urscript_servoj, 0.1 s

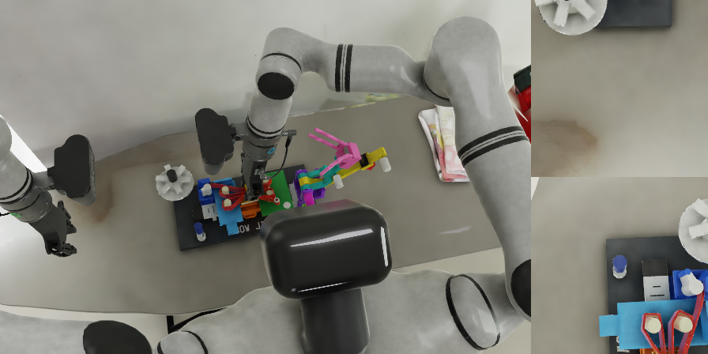R joints 99 87 -148 -66 108 72 -24, 327 41 103, -1 17 -99, 100 2 0, 24. L joints -53 -29 146 97 67 70 -114, 278 363 132, 0 0 -100, -100 -2 0, 32. Camera -61 85 870, 47 -9 -88, -20 -98 0
servoj([1.7285, 1.5237, -2.5887, -1.1530, 1.8797, 1.2550, -0.4219]) # right
rq_move(155) # right
servoj([-0.9166, -0.5012, 2.5516, 1.6949, 1.1648, 1.2290, -1.9914]) # left
rq_move(123) # left

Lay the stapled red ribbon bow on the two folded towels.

servoj([1.7506, 1.4979, -2.5689, -1.1495, 1.9015, 1.2872, -0.4279]) # right
rq_move(255) # right
rq_move(124) # left
